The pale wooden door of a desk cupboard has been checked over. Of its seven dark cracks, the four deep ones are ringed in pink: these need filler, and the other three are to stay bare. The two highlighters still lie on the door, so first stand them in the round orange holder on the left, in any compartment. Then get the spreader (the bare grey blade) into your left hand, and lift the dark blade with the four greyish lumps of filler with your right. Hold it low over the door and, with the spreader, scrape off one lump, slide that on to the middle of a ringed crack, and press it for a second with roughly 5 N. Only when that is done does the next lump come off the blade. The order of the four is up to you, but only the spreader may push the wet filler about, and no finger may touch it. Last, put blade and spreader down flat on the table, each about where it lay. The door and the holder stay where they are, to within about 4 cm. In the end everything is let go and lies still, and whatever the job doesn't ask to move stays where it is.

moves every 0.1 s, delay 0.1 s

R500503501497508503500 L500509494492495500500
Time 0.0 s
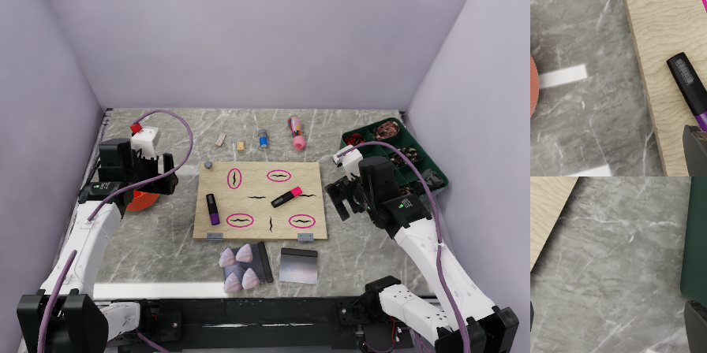C558 R562696362484571569584473547086 L437692371523564573597489478086

R500506501495516506500 L500518489483490500500
R494511504490525509494 L509527488472486501490
R487513507487531511495 L519528490464484501490
R478512512484536513490 L529525494459482502483
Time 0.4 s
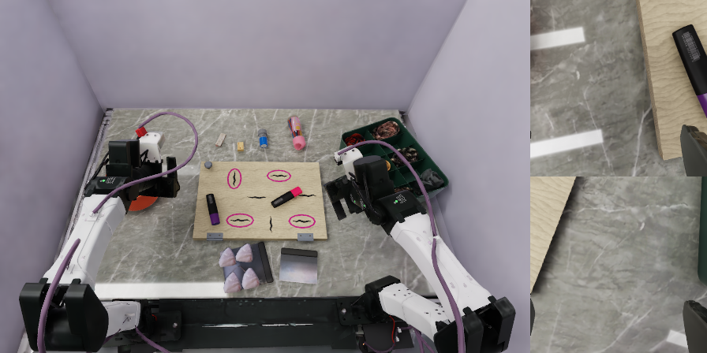C558 R562700361489576564590481538083 L438699369518577562598488486080

R474509517484541514494 L532526494454480503489
R473508519483545514490 L533528496452478504483
R473510518482546514494 L533529498452477505489
R473511516481547514490 L531531500457479505485
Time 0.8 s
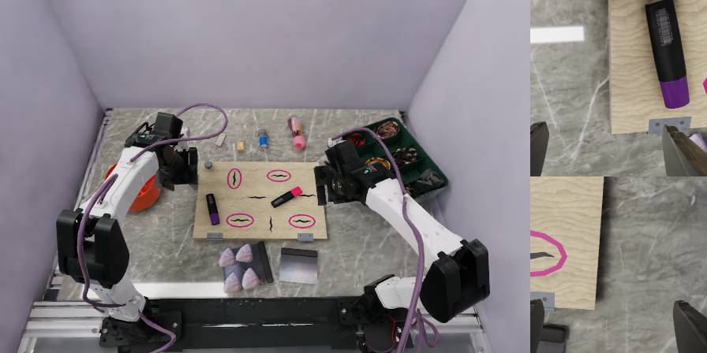C558 R555706366499587550599494512074 L449707372511594531599488501064

R473511515481547513494 L530531502463482505492
R471511514480547513490 L524529498471486504495
R469512514479546514494 L520526497477488503500
R470513515479545514490 L513516491484491501500
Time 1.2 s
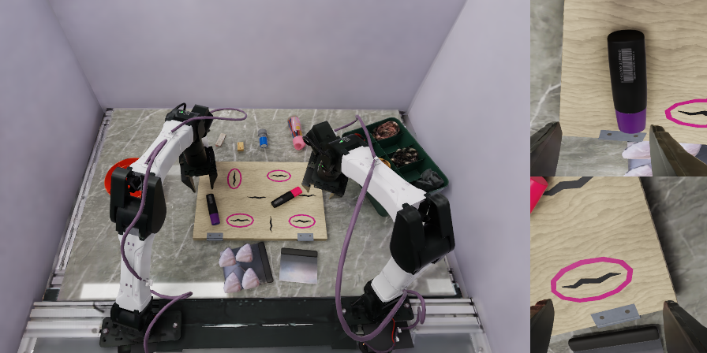C558 R545713374506596528593504465061 L460722379503600495598498520050

R471514516480543514494 L510507492489494500500
R474517517482539512493 L506499492493496500500
R476519517484535510500 L505495495496497500500
R480520514487527507500 L504495495497497500500
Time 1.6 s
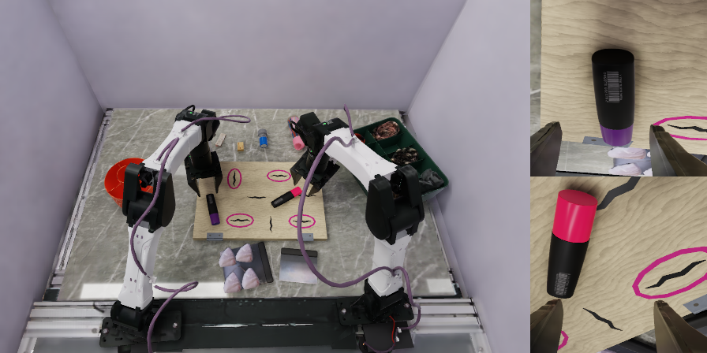C558 R536720380501600508573505432052 L463727379502599486597501524050

R483520511489521505500 L503496494497497499500
R489514507492514503500 L503496494497498499500
R493508505494510502500 L502496494497498499500
R497501503496507501500 L502496495497498500500
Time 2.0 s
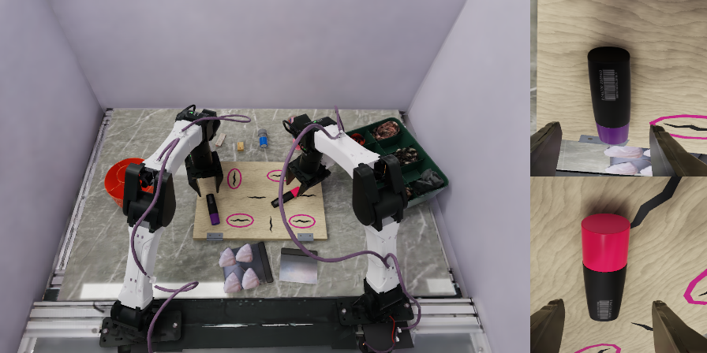C558 R531728383498600498559500419051 L463727379503599486597501525050

R499496503498505501500 L502496497
R500495502499504500500 L501497499
R501495501499503500500
R501495501 L500502499
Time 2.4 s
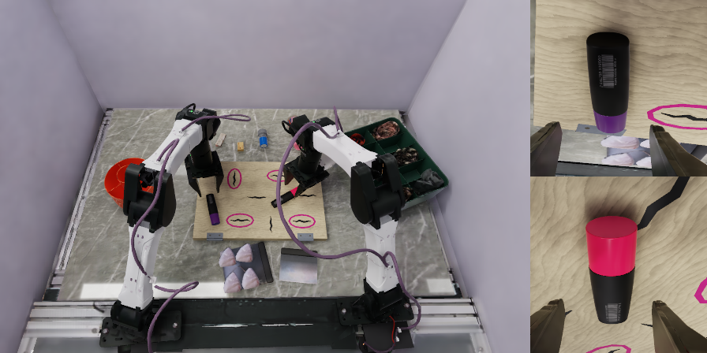C558 R530729384496600497557499418051 L464725378503599484596501527050

R502495501 L500502500
R502495501 L500502500
R502497500
hold
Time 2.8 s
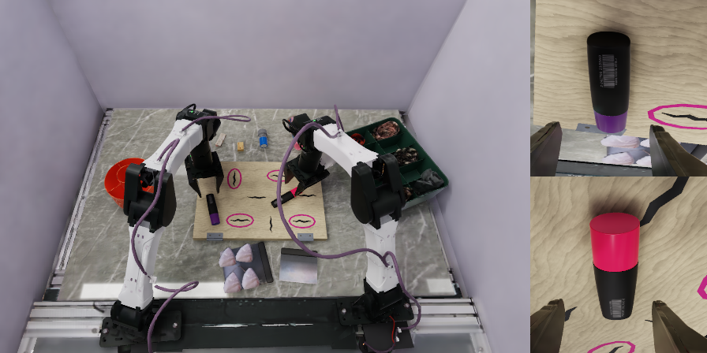C558 R530728384496600497555500417051 L464725378503599483596502527050

R501501498
hold
hold
hold
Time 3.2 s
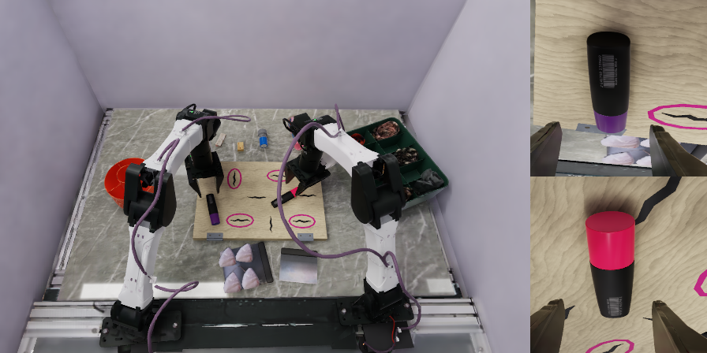C558 R530728384497600496555499416051 L464725378503599483596502527050

hold
R501503501 L500504500
R503506502 L500508500
R505513503 L501516499
R507520503 L501525499
R505526502 L501529500
R504530498 L501530502
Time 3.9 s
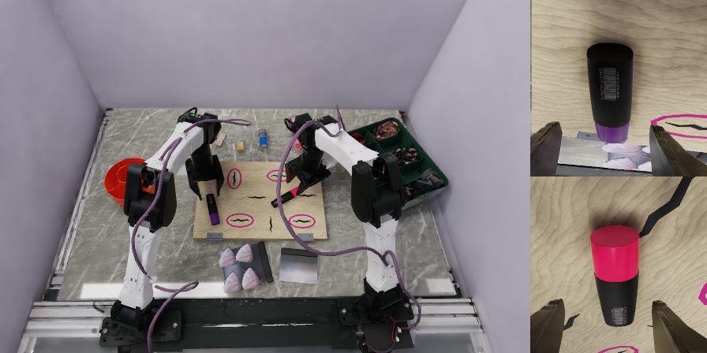C558 R531730385496600496553499415051 L464729376502598482596503527050

R502527498 L501525504
R501522498 L501520505
R500514499500498500487 L501513505502500499487
R501510498500498500487 L501508503501500499487
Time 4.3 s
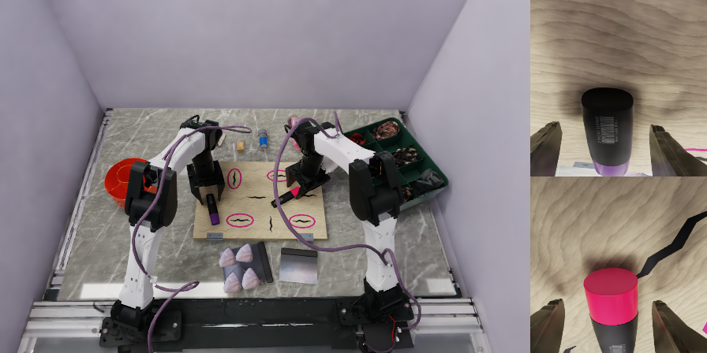C558 R532736385497600496553498415049 L464736377503598482596502527048

R501508497500498500491 L500506501500500500491
R501506497 L500505500
R501506497 L500504499
R502506496 L500504500
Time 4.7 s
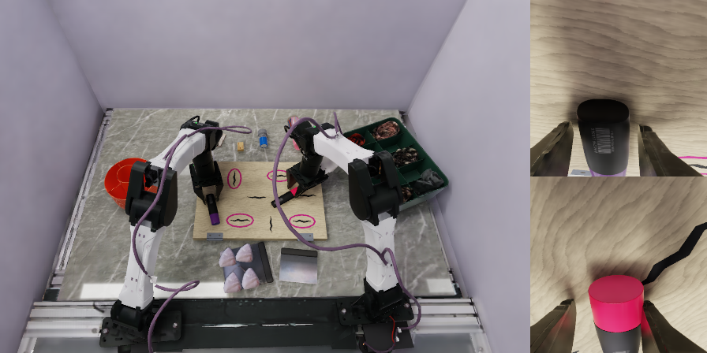C558 R532737386496600496553499415038 L464737377503598483596502527037

R502504496499498500471 L500501500500500500471
R501501497500498500471 L500500500500500500471
R502501495499498499480 L500500500500500500480
R503501494498499499485 L500500499500500500484
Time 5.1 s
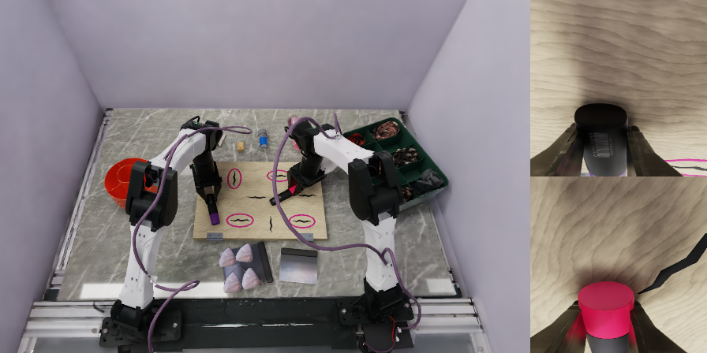C558 R531737386495600497554500416025 L464737377503598483596502527025

R503501494498499498485 L499500499500500500484
R503501494498499498485 L499500499500500500484
R503501494
R503501494
R503501495
R503501496
R503493496500500499490 L500491499
R502485497 L500482499501500499490
R500470496503497500490 L497465499505501499490
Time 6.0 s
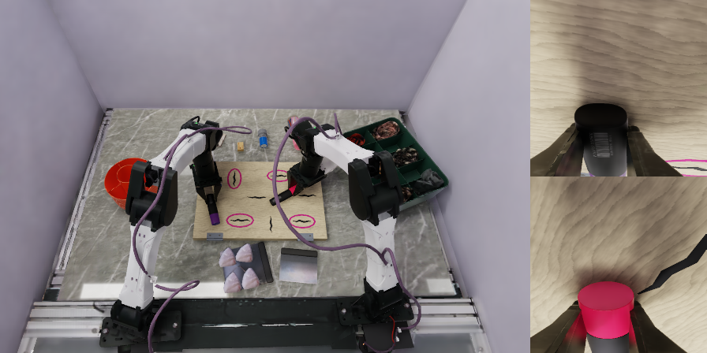C558 R531737386495600497554500416025 L464737377503598483596502527025

R497455497507495501490 L494448501510501499490
R490443503516488501490 L484431502521503500490
R483434508524482502490 L474419504531505502490
R474435511533473501490 L463417508543507504490
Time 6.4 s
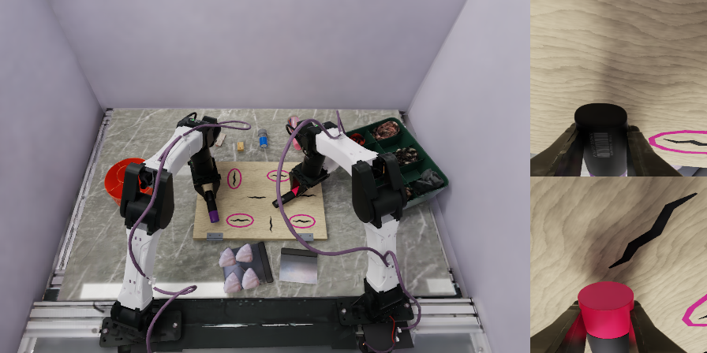C558 R532731383497600497559500419025 L463728376504599489597499526025

R468440512538467501490 L456420521553509505490
R466446516543463500490 L452424531559510507490
R465446522546462501490 L452423540563511508490
R462442528549461502490 L455419544566512508490
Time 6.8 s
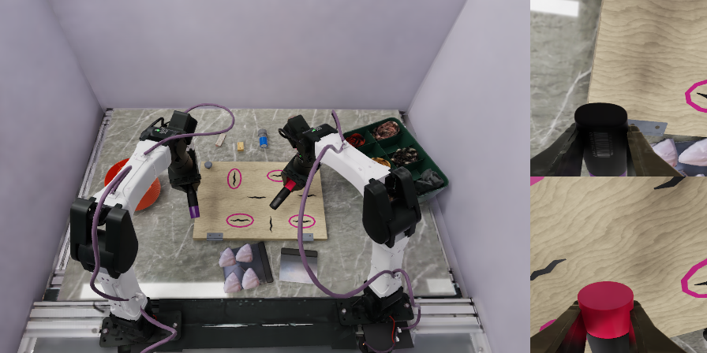C558 R525718381494597523581518445025 L452707373503595531598492517025

R459436530551460503490 L458413544567513507490
R457431529552460504490 L455414541566513507490
R455428526552460505490 L454414539564513507490
R454426523551462505490 L446432533557512508490
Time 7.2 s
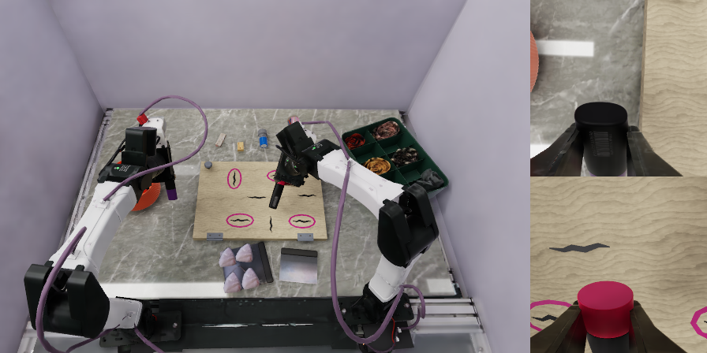C558 R518711382481586547594529484025 L439694377504571570599490505025

R453425521551463506490 L440446528550510509490
R445428517549464508490 L440463523541507509490
R439431514548465509490 L443471518535505509490
R429442510544466509490 L460473516528505509490
